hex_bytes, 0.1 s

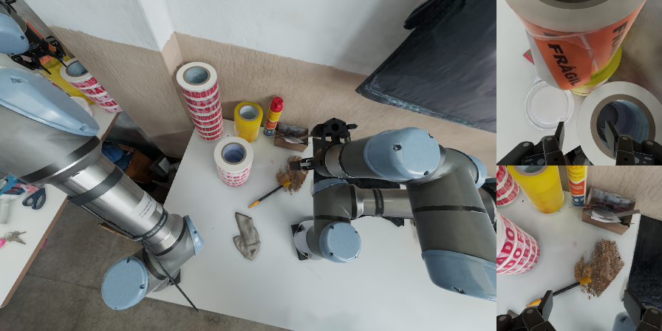R 225 481 208, -5 94 34, 99 0 15, 87. L -709 477 584, -26 94 23, 66 0 75, 55. Camera 751, 6 92 38, 100 -7 0

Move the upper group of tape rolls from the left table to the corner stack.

80080080080080080001080080080080080080061D
